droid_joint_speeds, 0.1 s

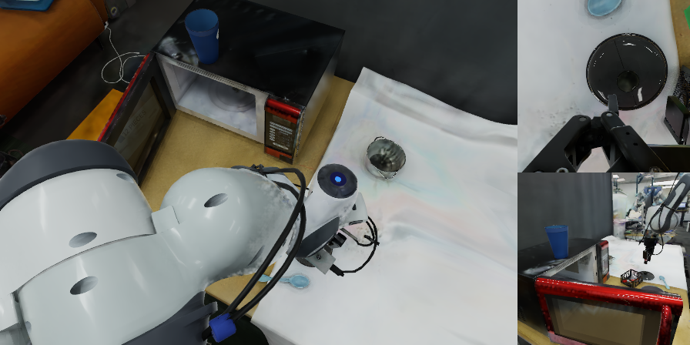R joints -29 43 9 -112 -14 157 -11, 580 -200 120, 5 -1 -100, 0 100 -1, 51. Camera 288 -253 966, 36 30 -89, 64 -77 0

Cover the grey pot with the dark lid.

[0.01, 0.00, 0.00, 0.00, 0.01, 0.00, 0.00, 0.44]
